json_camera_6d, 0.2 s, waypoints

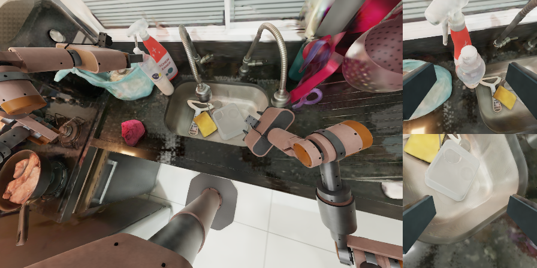R 196 -41 537, 2 -26 96, 54 -81 -23, 78. L -238 -257 466, 41 -47 78, 90 33 -28, 78. Camera 752, -20 -25 -95
{"right": {"position": [0.196, -0.041, 0.537], "rotation": [-0.841, -0.525, -0.128, 0.540, -0.809, -0.231], "gripper": 0.078}, "left": {"position": [-0.238, -0.257, 0.466], "rotation": [0.125, -0.821, -0.557, 0.903, 0.327, -0.280], "gripper": 0.078}}

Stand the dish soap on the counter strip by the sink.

{"right": {"position": [0.199, -0.041, 0.537], "rotation": [-0.841, -0.526, -0.129, 0.541, -0.809, -0.230], "gripper": 0.078}, "left": {"position": [-0.239, -0.259, 0.464], "rotation": [0.122, -0.818, -0.563, 0.903, 0.326, -0.279], "gripper": 0.078}}
